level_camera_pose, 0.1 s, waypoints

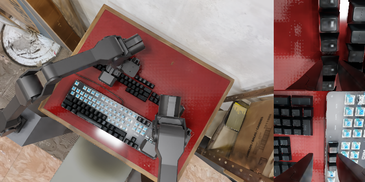R 76 766 -44, 0 100 5, -51 4 -86, 23. L -75 874 190, 1 100 0, -52 1 -85, 12. Camera 890, 0 99 10, 100 0 0
R519692239500600505449504414023 L481718298501600500448501415012

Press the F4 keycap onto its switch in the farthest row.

L481719298501600500449500414006
